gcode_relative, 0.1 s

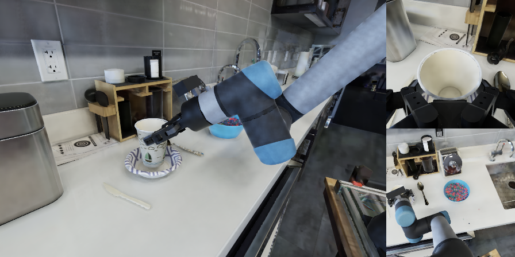R 618 113 262, 82 7 -57, 9 -100 0, 79. Camera 363 477 476, 36 -84 -41, -91 -41 5

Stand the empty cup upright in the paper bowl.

G91 G1 X0.2 Y-0.2 Z-4.1 A0.0 B0.0 C0.0 S78.6
